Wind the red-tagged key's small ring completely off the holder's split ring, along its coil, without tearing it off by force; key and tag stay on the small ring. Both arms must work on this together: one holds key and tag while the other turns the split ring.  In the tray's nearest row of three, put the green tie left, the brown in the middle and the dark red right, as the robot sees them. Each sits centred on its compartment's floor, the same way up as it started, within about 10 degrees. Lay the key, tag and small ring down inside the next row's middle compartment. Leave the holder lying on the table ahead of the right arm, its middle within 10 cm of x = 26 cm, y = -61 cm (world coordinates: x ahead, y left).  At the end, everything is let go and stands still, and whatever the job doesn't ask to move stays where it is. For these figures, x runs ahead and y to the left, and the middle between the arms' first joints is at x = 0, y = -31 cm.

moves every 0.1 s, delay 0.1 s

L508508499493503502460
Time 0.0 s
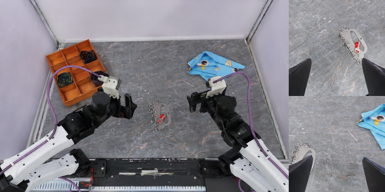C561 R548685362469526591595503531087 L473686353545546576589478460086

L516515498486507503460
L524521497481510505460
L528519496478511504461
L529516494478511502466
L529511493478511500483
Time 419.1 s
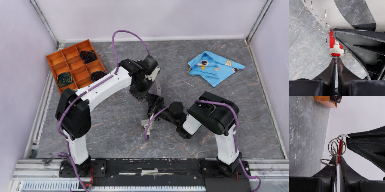C561 R492709374416510553489401501007 L487706367512597522585501448002

R500484499515500497495 L501505502495502504498
R500483498515500497495 L501505502494502504498
R500483498516500497495 L501506502494502504498
R500484499513501498495 L501506502496502503498
R501484500511501500495 L501505502498502502498
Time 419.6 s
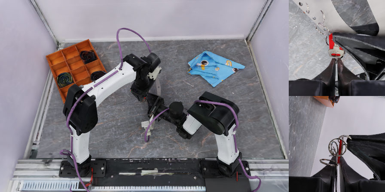C561 R492708374416510553482402491007 L487706367507599514586501448002

R501485500508501502495 L501505502
R501485501507501503495 L501505503
R502486501506501503495 L502505504
R502486501506501503495 L502505504
R502486501505501504495 L503504506502502499498
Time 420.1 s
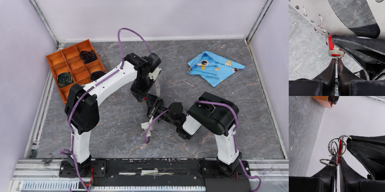C561 R491708373415510552480403487007 L487707366506599512585501448002

R502486501505501504495 L504504506502502499498
R502486501504501505495 L504504506
R502486501504501505495 L504504506
R502486501504501505495 L504504506
R502486501504501505495 L503504506
R501486502504501505495 L503504506
R501486502504501505495 L503504506
R501486502504501505495 L503504506
R501486502504501505495 L503504506
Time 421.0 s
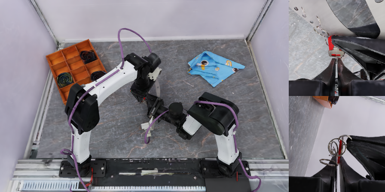C561 R492708373416511552479403486007 L487707366506599511585501447002

R501486501504501505495 L503504506
R501486501504501505495 L503504506
R501486501504501505495 L503504505
R500485501504500505495 L502503505
R500485500504500505495 L502503505
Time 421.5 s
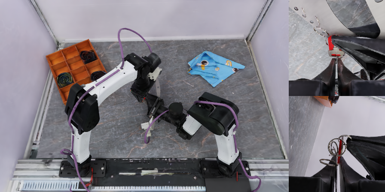C561 R492708373416511553479403486007 L487707366506599511584501446002

R500485500504500505495 L502503505
R500486500504500505495 L502504505
R500486500504500505495 L502503505
R500485500504500505495 L502503505
R500485500504500505495 L502503505
R500485500504500505495 L502503505
R500485500504500505495 L502503505
R500486500504500505495 L502503505
R500485500504500505495 L502503505
R500485500504500505495 L502503505
R500485500504500505495 L502503505
R500485500505500505495 L502503505
R500485500505500505495 L502503505
R500485500505500505495 L502503505
R500485500505500505495 L502503505
R500485500505500505495 L502503505
R500485500505500505495 L502503505
R500491500505500505495 L501502502
R499496501505500505495 L500500500
R499495501505500505495
R499494501505500505495
R500492501505500504495 L500498500502500500514
R500492501505500504495 L500497500502500500514
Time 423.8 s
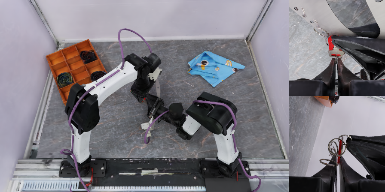C561 R492709373416510553479403486007 L487707366506599511584501446002

R499492501504500504495 L500497500502500500512
R497497498503498503495 L502495505505499499500
R497504496501497500495 L504493510506499498500
R497506495500497499495 L504493510506499498500
R497502495500497500495 L504493510506499498500
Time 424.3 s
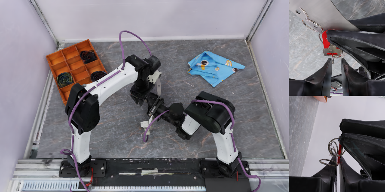C561 R492707375417505556483403483007 L485709363504600507584500445015

R497500495498497503495 L503492509512499494500
R498501496494498505495 L502490507518499490500
R498502496491498507495 L500489503522499487500
R499501497489498509495 L503486505525499484500
R499502496488499509495 L507487510527499483500
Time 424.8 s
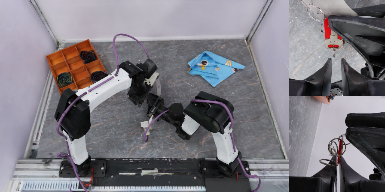C561 R492708375417506555485402488007 L484708361511598519584501445015

R499503496488499509495 L508491513527498483500
R499503496488499509495 L508493514526498483500
R499503496488499509495 L509492514527498483500
R498503496487499509495 L509490515527498482500
R498503495487499510495 L510488515528498482500
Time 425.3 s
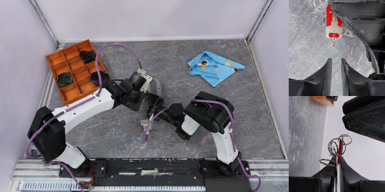C561 R492709375417505555494400501007 L482708359527586544584502445015

R498504495487499510495 L510486516528498481500
R498504495487499509495 L510486516528498482500
R499504495487499509495 L510484515528498482500
R499503495487499509495 L509483515529498482500
R499502496490499507495 L509482515523498485500
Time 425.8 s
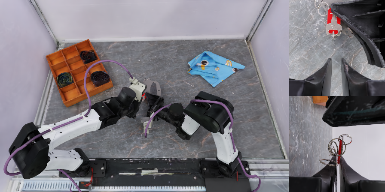C561 R492711375416505555504401516007 L482709358540566564584501446015

R499501495494499505495 L509480516517499490500
R499500496497499503495 L509479517512499493500
R498499495 L507484513509499496500
R499499496 L504488510507499497500
R499499496 L503491509506499498500
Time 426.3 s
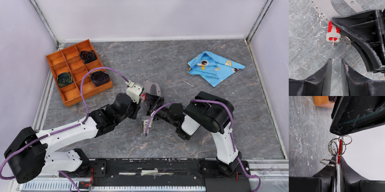C561 R492712374416505555508403522007 L484707360545552572585500447015

R499499497 L502493507504500499500
R500499497 L501497504
R500499497
R500498497
R499498497 L499502500
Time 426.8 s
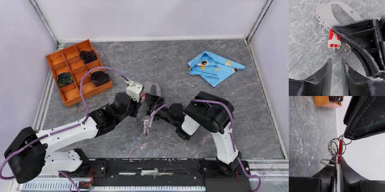C561 R492712374416506555509403523007 L485704362546548574585501447015

R499497497 L499503500
R499497498 L499503500
R500496499 L499503500
R500496500 L500502500
R500495500
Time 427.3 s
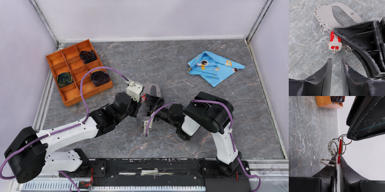C561 R492713374416506554508403524007 L485704362546548574585501447015

R500495500
R500495501
R500495501
R500495501
R500495501
R500495501
R500495501
R500495501
R500494501
R500494501 L502501503
R500494501 L503501506
R500494501 L504500506
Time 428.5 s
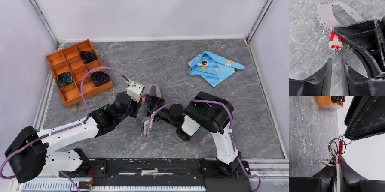C561 R492713373416507554508403524007 L485706362546550574585502447015

R500494501 L505497509501500498495
R500494501 L506493511502500497495
R500494501 L506492511503500497500
R500494501 L507491510503500497500
R500494501 L507489510503501496500
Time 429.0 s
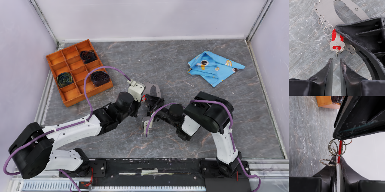C561 R492713373416507554508403524007 L485709364543552573585503448010

R500494500 L507488509503501496500
R499494500 L506488508504501496500
R499494500 L506489506504501496500
R500494501 L505490506503501497500
R500494501 L505490505503501497500
